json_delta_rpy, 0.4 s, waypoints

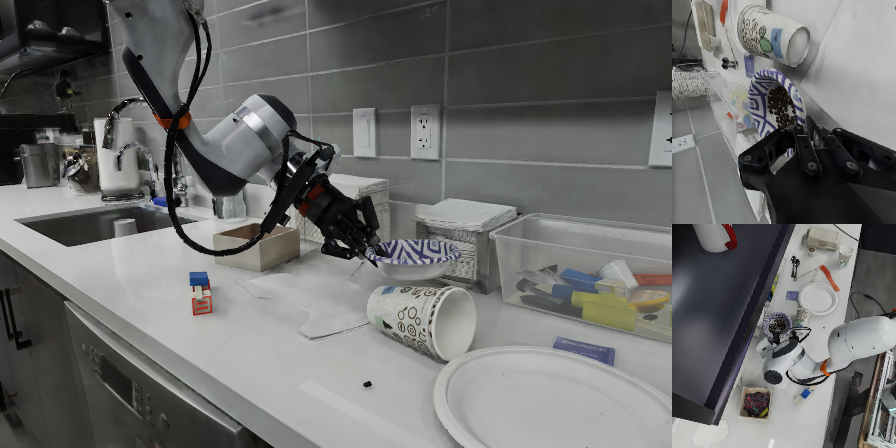R 650 -23 68, 28 -73 -63, -23 59 -78, 13. Camera 140 -523 288, 63 75 -22, 76 -65 -3

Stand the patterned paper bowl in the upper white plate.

{"arm": {"position": {"x": -1.7, "y": -5.3, "z": 61.7}, "rotation": {"roll": 0.3, "pitch": 0.3, "yaw": -0.4}, "grip": 0.16}}
